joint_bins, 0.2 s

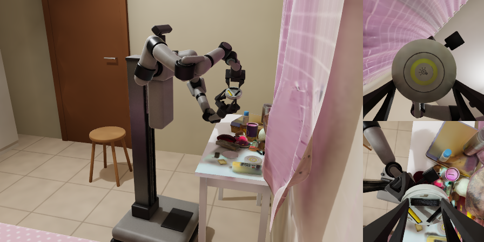R joints -66 27 -52 -118 22 60 -65, 417 110 347, -13 48 -87, 97 23 -2, 50. L joints -4 51 -56 -113 122 -14 -94, 403 87 299, 38 -16 91, -72 56 40, 87. Torso joints 627. Base. Camera 732 -1479 728, -34 87 -34, 93 36 0

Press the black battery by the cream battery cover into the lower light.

125 131 131 128 129 128 124 137 128 128 128 128 128 128 128 198 128 128 128 128
